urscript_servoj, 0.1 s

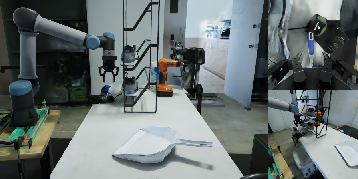R joints -178 -83 102 -107 -99 91, 509 114 120, -3 -16 -99, -100 -3 4, 48. Camera 462 -1319 447, 14 95 -27, 99 -15 0
servoj([-3.1030, -1.4437, 1.7877, -1.8744, -1.7336, 1.5826])
rq_move(110)

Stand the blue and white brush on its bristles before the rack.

servoj([-3.1275, -1.3939, 1.7951, -1.8470, -1.5699, 1.5649])
